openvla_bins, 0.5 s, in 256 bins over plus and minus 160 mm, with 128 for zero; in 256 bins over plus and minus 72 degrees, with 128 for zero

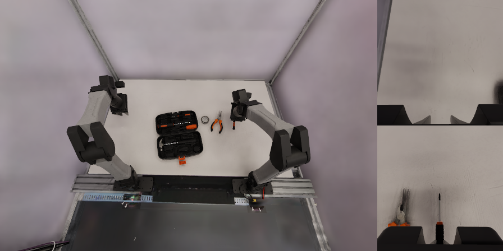R 268 -32 899, 13 -1 99, 98 14 -12, 9. L -359 -62 859, -4 11 99, 99 -11 6, 30. Camera 843, 0 -49 -87

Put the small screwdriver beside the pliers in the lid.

70 114 121 122 98 74 0 128 128 128 128 128 128 104
